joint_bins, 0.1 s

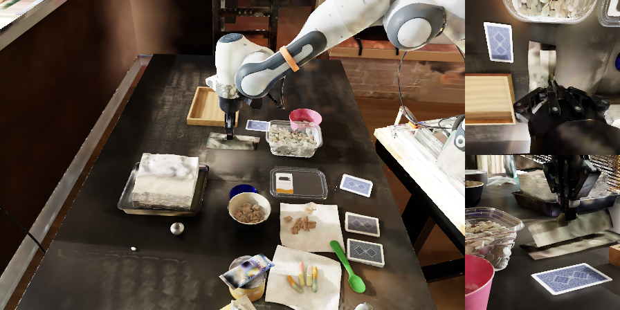R joints -20 55 -5 -73 5 128 -9, 683 -307 42, 0 0 -100, 29 96 0, 9. Camera 901 649 770, -18 -75 -64, -97 23 0

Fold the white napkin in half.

130 126 128 126 128 128 130 0
